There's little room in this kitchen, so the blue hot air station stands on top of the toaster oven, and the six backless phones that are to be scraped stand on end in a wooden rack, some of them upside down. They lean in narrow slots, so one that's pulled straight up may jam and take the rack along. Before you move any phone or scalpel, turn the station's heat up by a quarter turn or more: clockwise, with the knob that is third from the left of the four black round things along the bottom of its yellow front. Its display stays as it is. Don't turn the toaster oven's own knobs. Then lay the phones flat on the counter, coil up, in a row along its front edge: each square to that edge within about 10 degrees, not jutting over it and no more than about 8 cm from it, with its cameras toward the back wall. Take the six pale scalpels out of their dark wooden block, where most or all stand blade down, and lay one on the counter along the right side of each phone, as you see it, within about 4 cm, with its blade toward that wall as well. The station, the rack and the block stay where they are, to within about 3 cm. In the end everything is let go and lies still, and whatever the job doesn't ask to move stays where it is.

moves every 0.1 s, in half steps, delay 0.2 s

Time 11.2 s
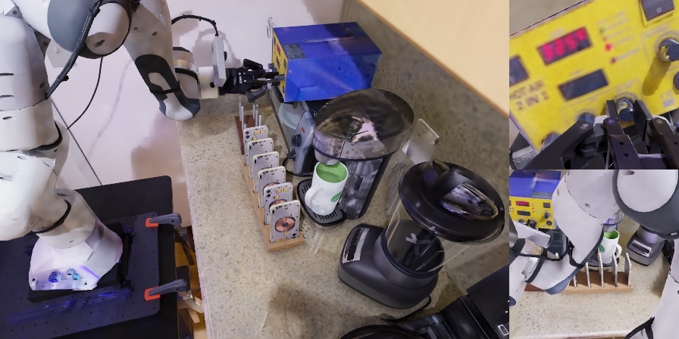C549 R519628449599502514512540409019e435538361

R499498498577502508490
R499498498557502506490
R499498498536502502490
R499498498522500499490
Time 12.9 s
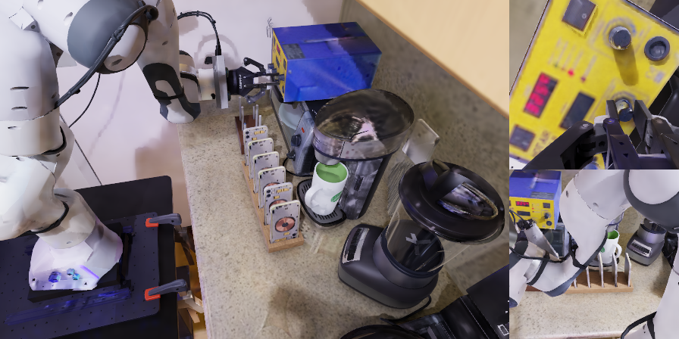C549 R519628449599500514507588453019e440541357

R495498498500502500540
R490500498500500500540
R472502497499500503540
R456502493499500503539
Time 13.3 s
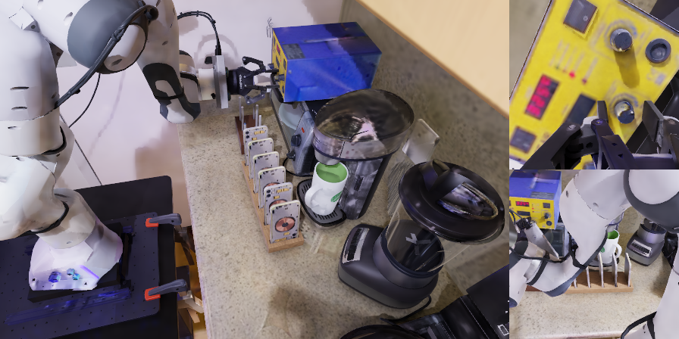C549 R519628449599499514507588453041e440541357

R426502486499502503531
R405502478498502501522
R439492430499518503514
R481482384498532505505
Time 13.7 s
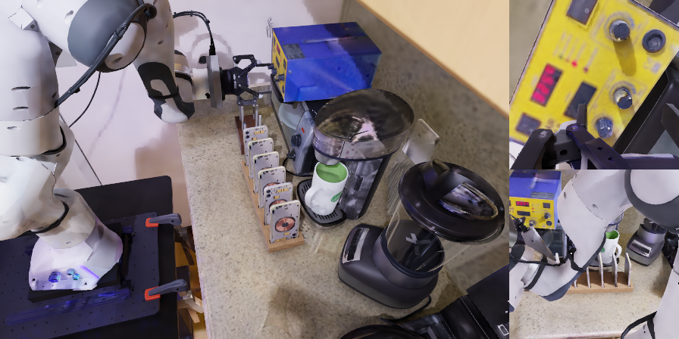C549 R513629450599500515507588454074e439540357

R525472335499548509500
R547466306501556513500
R546472293505562515500
R538472290509564516500
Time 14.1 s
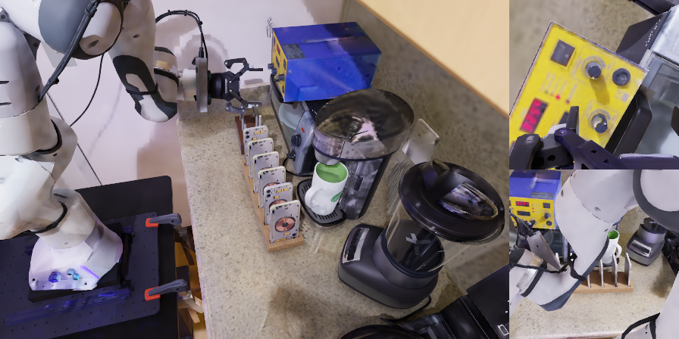C549 R510628438600503501498588453084e433536356

R525476291514566513500
R515476293518568512500
R507478299524570511500
R502482303529572511500
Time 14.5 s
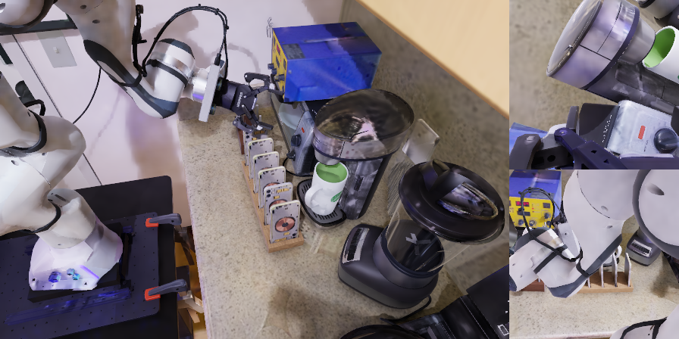C549 R518626406593514467473588462084e416530354

R495490317535574511500
R490498330540574511500
R486508356546574511500
R485516374551572508500
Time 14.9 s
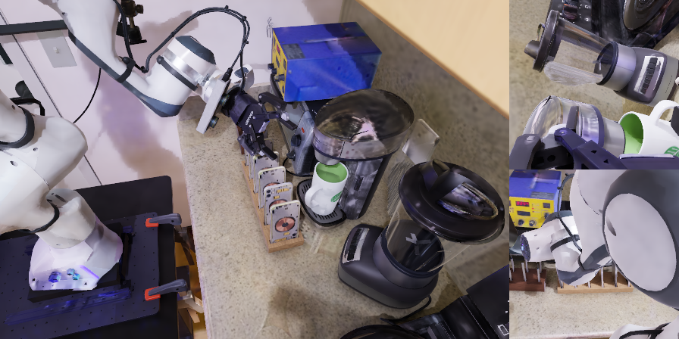C549 R519624370569526433457590491084e402528358

R483524396555572507500
R484528411559572505500
R486534432563572504500
R488540446564572501500
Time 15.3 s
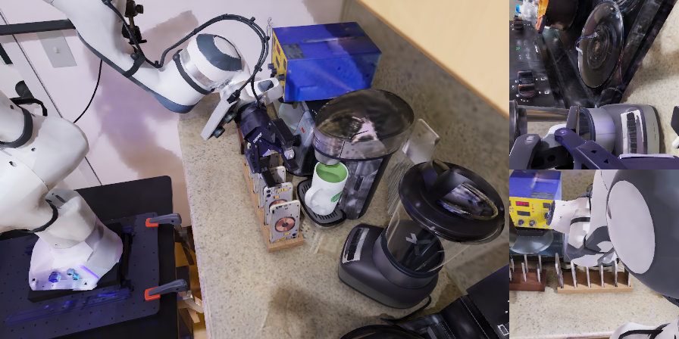C549 R515627347537545419460587529084e403528356

R490546463565570500500
R493550475565572500500
R498552490565572500500
R503554501565572500500
